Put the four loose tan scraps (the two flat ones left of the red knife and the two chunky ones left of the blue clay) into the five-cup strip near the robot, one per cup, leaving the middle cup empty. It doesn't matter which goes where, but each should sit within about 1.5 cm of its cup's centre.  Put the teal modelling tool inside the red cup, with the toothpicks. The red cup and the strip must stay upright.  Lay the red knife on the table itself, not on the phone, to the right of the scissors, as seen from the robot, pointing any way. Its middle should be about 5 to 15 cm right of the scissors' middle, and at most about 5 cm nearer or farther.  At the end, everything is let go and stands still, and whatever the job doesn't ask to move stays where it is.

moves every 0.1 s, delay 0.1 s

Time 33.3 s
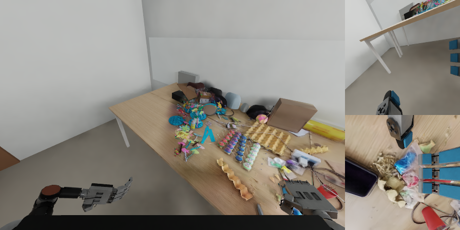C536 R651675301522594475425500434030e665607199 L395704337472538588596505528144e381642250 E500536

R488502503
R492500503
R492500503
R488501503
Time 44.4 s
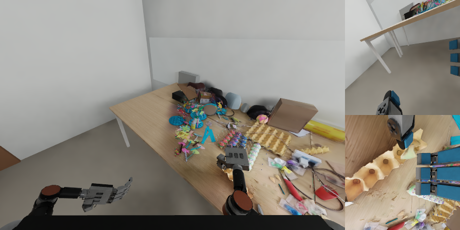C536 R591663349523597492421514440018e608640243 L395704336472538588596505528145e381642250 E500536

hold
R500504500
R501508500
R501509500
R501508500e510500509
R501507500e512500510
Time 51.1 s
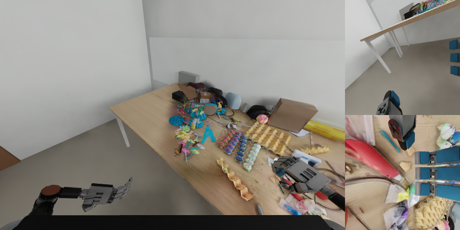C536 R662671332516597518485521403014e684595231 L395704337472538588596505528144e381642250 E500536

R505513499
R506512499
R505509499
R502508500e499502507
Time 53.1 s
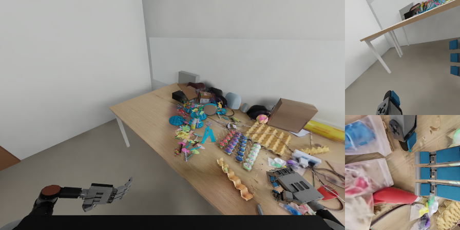C536 R649679321518598510460516410013e679601219 L395704337472538588596505528144e381642250 E500536

R489501490498502501500
R489501490498502501500
R490501489
R491501488
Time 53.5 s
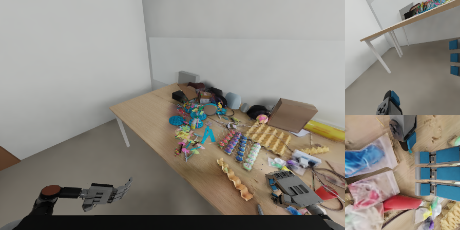C536 R645679317517598507457514411013e677602215 L395704337472538588596505528144e381642250 E500536

R491501488500501500500
R491501488
R491500488
R492500488
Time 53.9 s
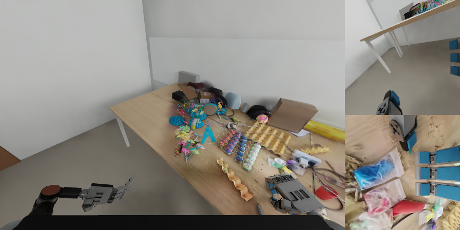C536 R641679312517598507456514411012e675602212 L395704337472538588596505528144e381642250 E500536

R492501489500501500500
R493501490
R494501490
R495501490
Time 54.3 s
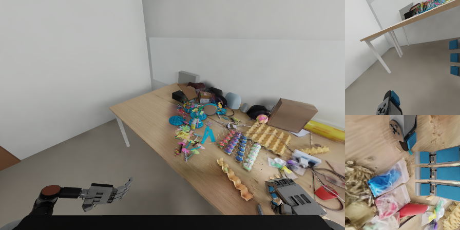C536 R638679307517598507456514412012e674602209 L395704337472538588596505528144e381642250 E500536

R496500491
R496500492499500501500
R496501493
R497501493
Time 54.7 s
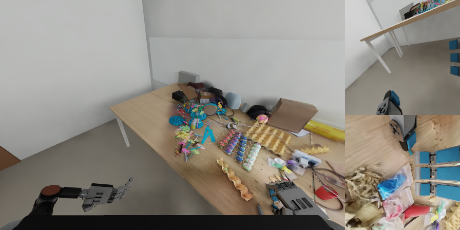C536 R636679304517598507456514411013e674601207 L395704337472538588596505528144e381642250 E500536

R498501494
R498500494
R497500495
R498501496
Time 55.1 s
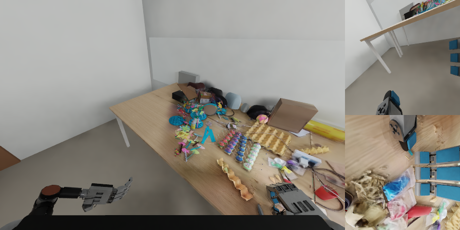C536 R636679302517598507455514411013e673601206 L395704337472538588596505528144e381642250 E500536

R498501496
R498501496
R498500496
R499500496
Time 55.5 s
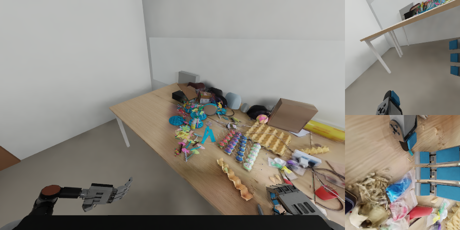C536 R635679300517598507455514411012e673601205 L395704337472538588596505528144e381642250 E500536

R499501497
R499501498
R499500497
R499500497
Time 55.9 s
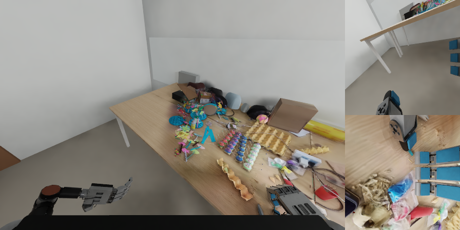C536 R634679299517598507455514412012e673601205 L395704337472538588596505528144e381642250 E500536

R498501497
R498501497
R499500497
R499500497
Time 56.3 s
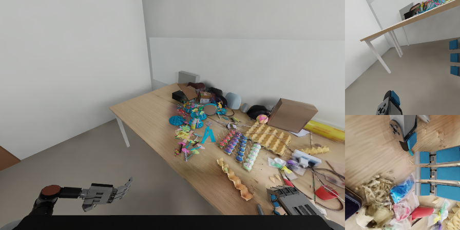C536 R634679298517598507455514412012e673600204 L395704337472538588596505528144e381642250 E500536

R499501498
R499501498
R499500498
hold
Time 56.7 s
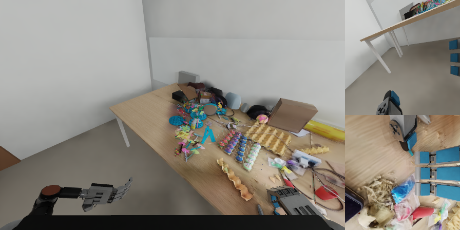C536 R634679297517598507455514411012e672600204 L395704337472538588596505528144e381642250 E500536

hold
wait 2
R500496499
R500493499
R503495505500498501500
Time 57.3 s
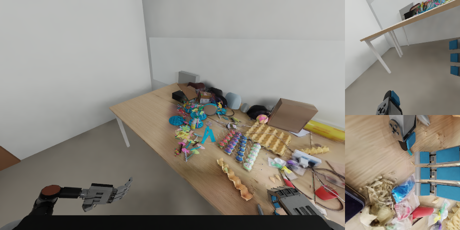C536 R633678297517598507456513411013e673599204 L395704337472538588596505528144e381642250 E500536

R506499511500495501500
R507500513500494499500
R504499508500496499500
R501503502
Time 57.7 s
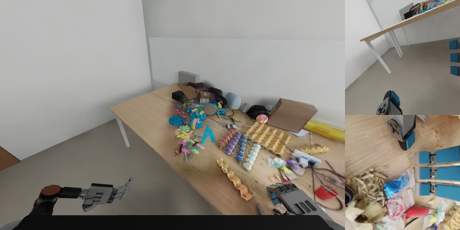C536 R635677301515599507461513409013e676598208 L395704336472538588596505528144e381642250 E500536

R501508500
R499505494
R498501488
R497500486500500499500
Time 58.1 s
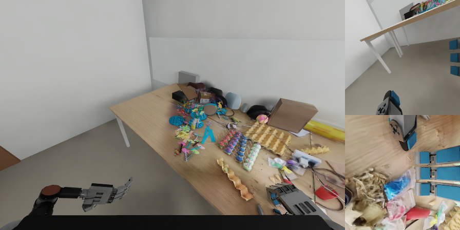C536 R635679299516598508462513409013e676598208 L395704337472538588596505528144e381642250 E500536

R497500486
R497501486501500499500
R497501486
R497500486
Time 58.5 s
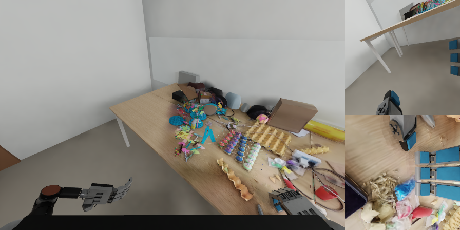C536 R634679294517598509462515409013e675597205 L395704337472538588596505528144e381642250 E500536

R498500490
R499501490500502499500
R499501487500504500500
R498501485500504501500
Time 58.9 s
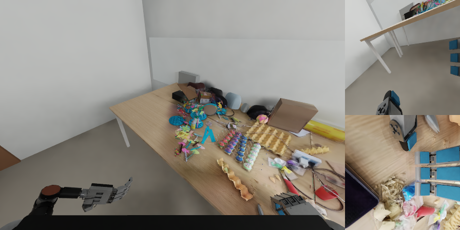C536 R634679289518598509460516410012e674596202 L395704337472538588596505528144e381642250 E500536

R498500485500504500500
R499500485499504500500
R499501486499504501500
R498501486500504501500
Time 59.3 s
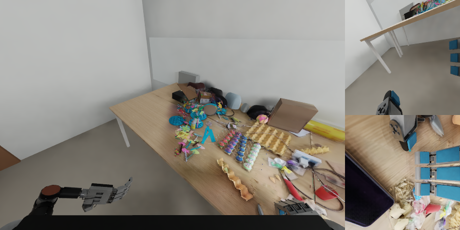C536 R633679283518598508455515412013e671596198 L395704337472538588596505528144e381642250 E500536

R498501486500504500500
R498501486499505501500
R497500486499507502500
R497500487499507501500
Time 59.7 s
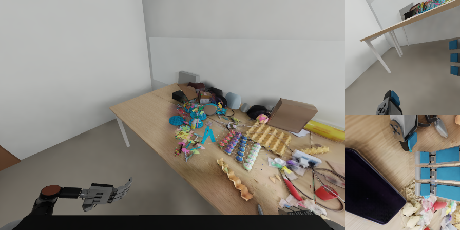C536 R632679277517598506448514416012e668596194 L395704337472538588596505528144e381642250 E500536

R497501491499505501500
R497501491500504501500
R498500490500505501500
R498501490499505501500
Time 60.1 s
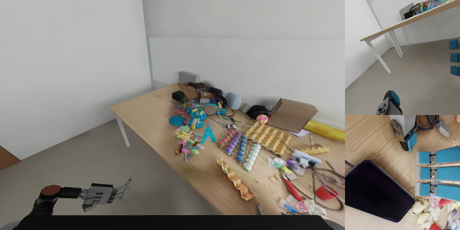C536 R631679273516599504441513420012e663597190 L395704337472538588596505528144e381642250 E500536

R498501491499505501500
R498500492500504500500
R497500493500504500500
R497500494500504500500
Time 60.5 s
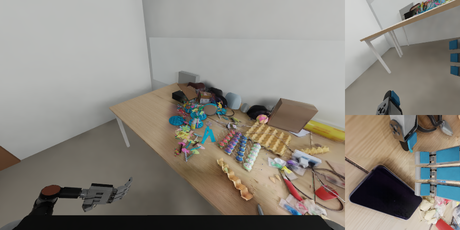C536 R630679269516599503436512424012e660597187 L395704337472538588596505528144e381642250 E500536

R497500494500504500500
R497501495500504501500
R497501495500503501500
R498500495499502500500
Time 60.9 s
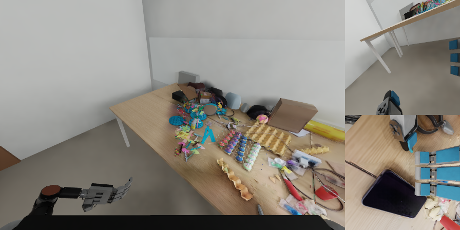C536 R629679267516599502431512428012e656598185 L395704337472538588596505528144e381642250 E500536

R498500496499502500500
R498500497500502500500
R498500497500502500500
R499501497500502500500
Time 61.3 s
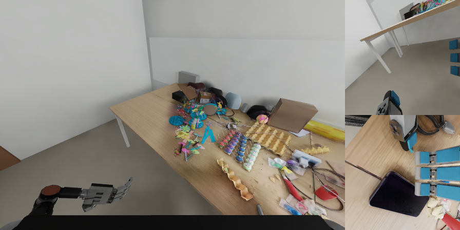C536 R629679265516599501429512430013e654599183 L395704337472538588596505528144e381642250 E500536

R499501497
R499500498500502500500
R499500498
R498500497500502500500
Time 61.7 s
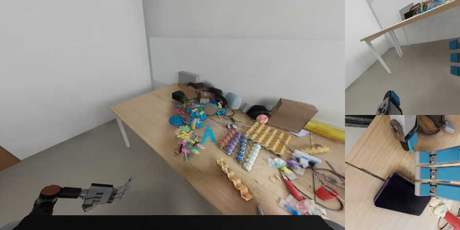C536 R628679264516599501427512432012e652599182 L395704337472538588596505528144e381642250 E500536

R498500497
R499500498
R499500498500502500500
R499500497
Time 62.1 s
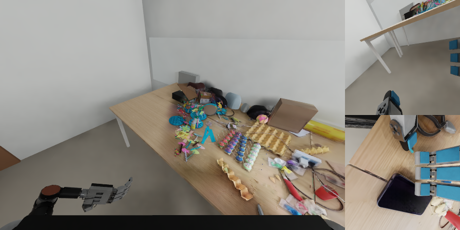C536 R628679264516599501426512434012e651599182 L395704337472538588596505528144e381642250 E500536

R499501498
R499501498500502500500
R499500498
hold
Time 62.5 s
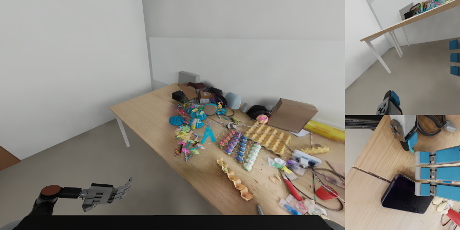C536 R627679263516599500424512436012e649600181 L395704337472538588596505528144e381642250 E500536

hold
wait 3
R497500496
R494500493
R493501493
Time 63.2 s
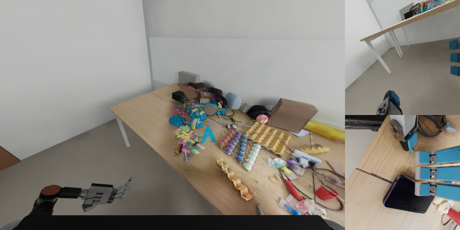C536 R626679262516599500424512436012e648600180 L395704337472538588596505528144e381642250 E500536

R494501494
R495500495
R496500495
R496500495
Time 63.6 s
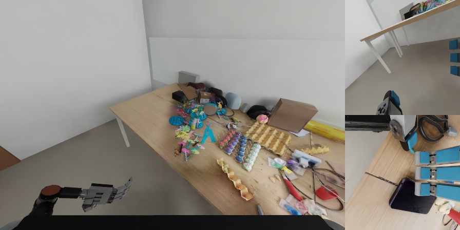C536 R624679259516599500424512436012e646600180 L395704337472538588596505528144e381642250 E500536

R496500496
R497500496
R497500497
R497501497
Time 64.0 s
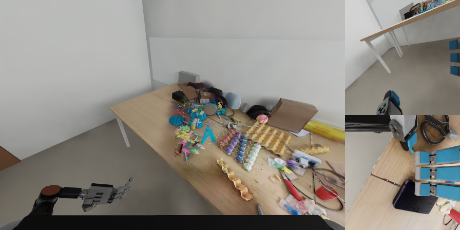C536 R623679258516599500424512436012e645600179 L395704337472538588596505528144e381642250 E500536

R498501497
R498500497
R498500498
R498500498
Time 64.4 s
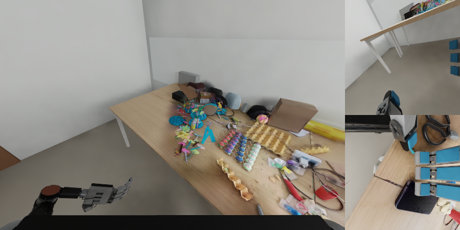C536 R622679257516599500424512436012e644600179 L395704337472538588596505528144e381642250 E500536

R498500498
R498500498
R498500498
R498501498
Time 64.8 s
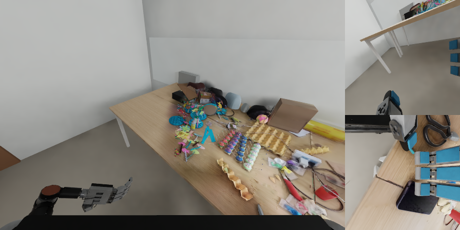C536 R621679256516599500424512436012e644600178 L395704337472538588596505528144e381642250 E500536

R498501498
R498500498
R499500498
R499500498
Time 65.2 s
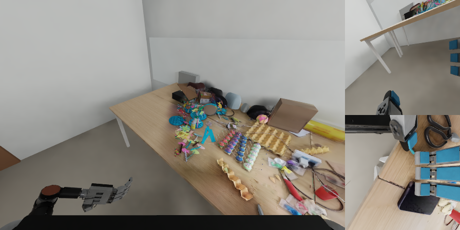C536 R620679255516599500424512436012e643600178 L395704337472538588596505528144e381642250 E500536

R498500498
hold
hold
hold
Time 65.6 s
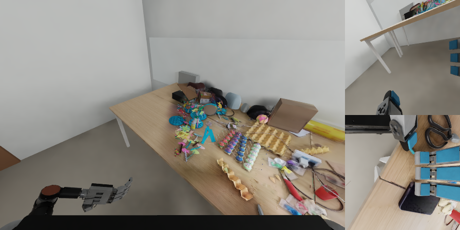C536 R620679255516599500424512436012e643600178 L395704337472538588596505528144e381642250 E500536

hold
R500497499
R500493499
R499490501
R497488503
R496487503
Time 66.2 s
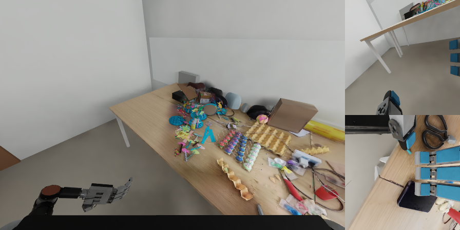C536 R619676255516599500424512436013e644598177 L395704337472538588596505528144e381642250 E500536

R496487503
R497487503
R497487503
R498493502
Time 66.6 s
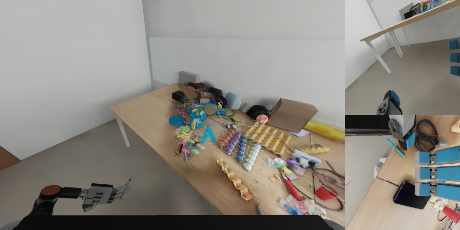C536 R618670256516599500424512436014e644595176 L395704337472538588596505528145e381642250 E500536

hold
hold
hold
R495499504501497500500e503502503
R482496514504490501500e512509511
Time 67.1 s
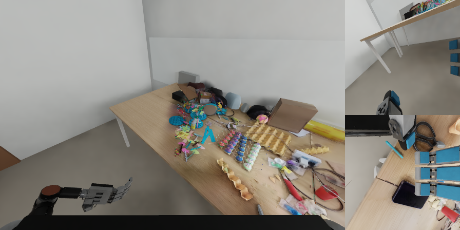C536 R617669257516599501425512435014e646596177 L395704337472538588596505528145e381642250 E500536

R465490524508481501500e523517522
R453486527511472500500e532521534
R447485521513465499500e539520544
R449487509513460495500e543515553
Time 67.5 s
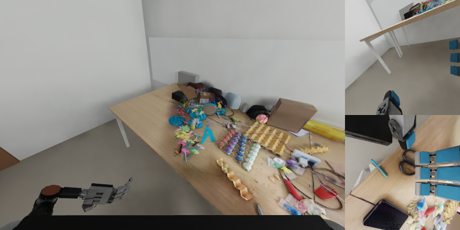C536 R600665266512598518450522416014e656601188 L395704337472538588596505528145e381642250 E500536

R459493494513459490500e543506557
R476502481512459486500e541497559
R497512474510462483500e538486555
R517519471508466480500e533477550
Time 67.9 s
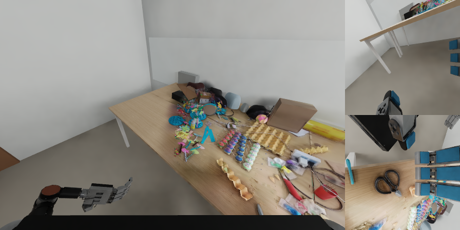C536 R585664261508591541512540409014e673603211 L395704337472538588596505528145e381642250 E500536

R532523473506472479500e527471540
R540522477504478480500e521469530
R542518483503483482500e516471521
R535512489502489487500e510477513
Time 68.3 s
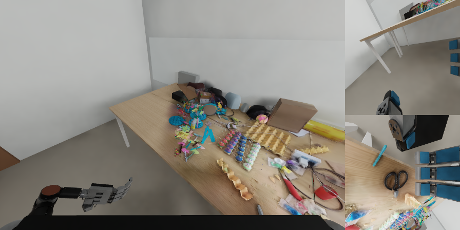C536 R598673250516583553557536426014e684592227 L395704337472538588596505528145e381642250 E500536

R522506494501494492500e505486506
R508502498500498497500e502495502
hold
hold
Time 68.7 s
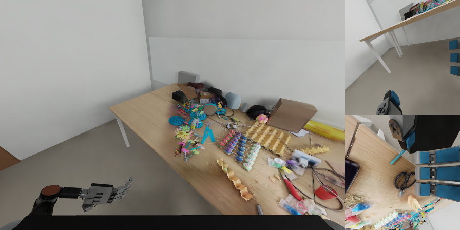C536 R606675247520581555566530432014e686586230 L395704337472538588596505528145e381642250 E500536

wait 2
R500503501
R501506502
R501506502
R501505502
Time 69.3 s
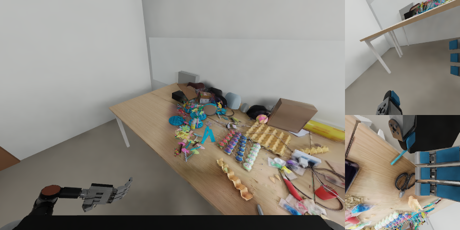C536 R606677248520581555566530432014e686588230 L395704337472538588596505528145e381642250 E500536

R501505502
R501505502
R501504501
R501503501501501500500
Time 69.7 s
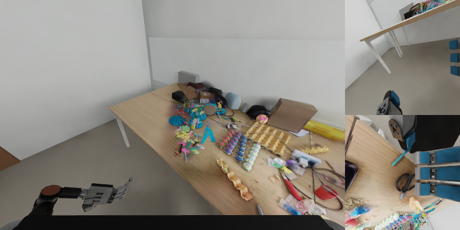C536 R607679249520581555566530432014e686589231 L395704337472538588596505528145e381642250 E500536

R501503501
R500503500e499505507
R500503501e500504508
R501503502
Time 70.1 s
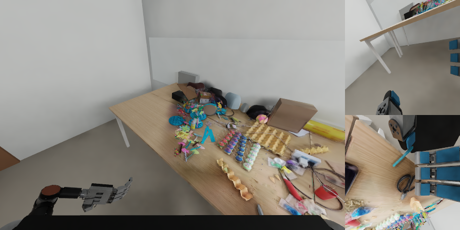C536 R607680249520581556566531431014e685591232 L395704337472538588596505528145e381642250 E500536

hold
R500501500
R500502501
R499503501
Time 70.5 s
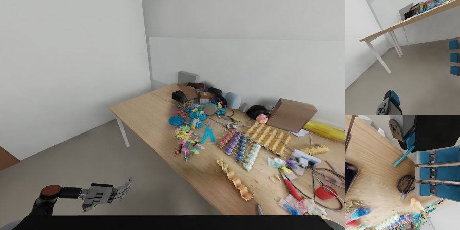C536 R607681249520581556566531431014e685592233 L395704337472538588596505528145e381642250 E500536

R499502501
R500502501
R500502501
R499502501
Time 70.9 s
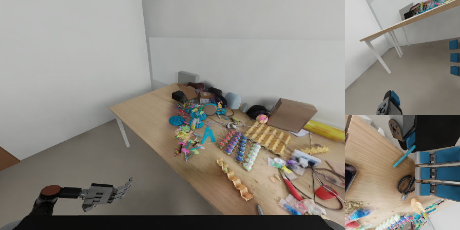C536 R607682250520581556566531431014e685593233 L395704337472538588596505528145e381642250 E500536

R499502500e499504507
R500502500e499503507
hold
hold
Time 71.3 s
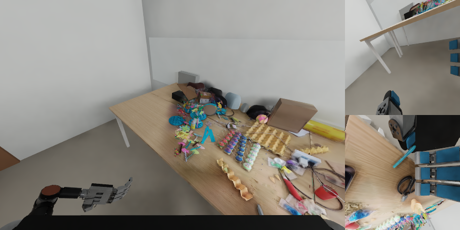C536 R607683250520581556566531431014e684594235 L395704337472538588596505528145e381642250 E500536

R500500500500500500495
R500500500500500500495
R500500500500500500495
R500500500500500500495
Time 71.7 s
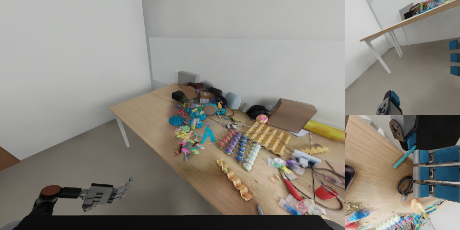C536 R607683250520581556566531431003e684594235 L395704337472538588596505528145e381642250 E500536

hold
hold
hold
hold
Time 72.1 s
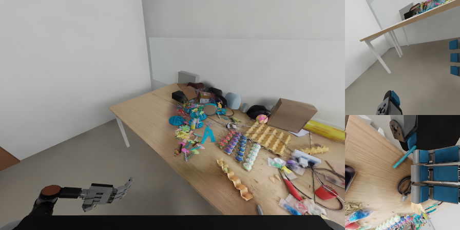C536 R607683250520581556566531431000e685593235 L395704337472538588596505528145e381642250 E500536

hold
R500494500
R499488500
R500486500
R500490500
